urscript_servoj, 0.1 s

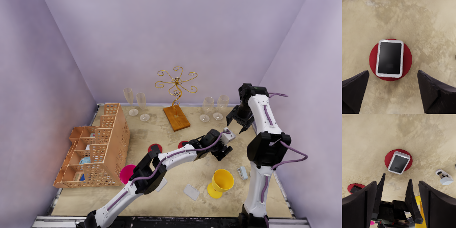R joints -7 130 136 -88 6 38, 434 -354 157, 11 -12 -99, -71 -70 1, 67. L joints -57 150 127 -7 6 4, 363 -280 53, 38 -77 -52, -90 -44 -1, 79. Camera -54 9 814, 67 -1 -74, -1 -100 0
servoj([-0.1237, 2.2749, 2.3727, -1.5286, 0.1108, 0.6648]) # right
rq_move(60) # right
servoj([-0.9977, 2.6258, 2.2132, -0.1304, 0.0988, 0.0725]) # left
rq_move(24) # left

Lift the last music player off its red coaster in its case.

servoj([-0.1226, 2.2763, 2.3727, -1.5295, 0.1113, 0.6678]) # right
rq_move(61) # right
servoj([-0.9970, 2.6258, 2.2132, -0.1320, 0.1003, 0.0732]) # left
rq_move(25) # left
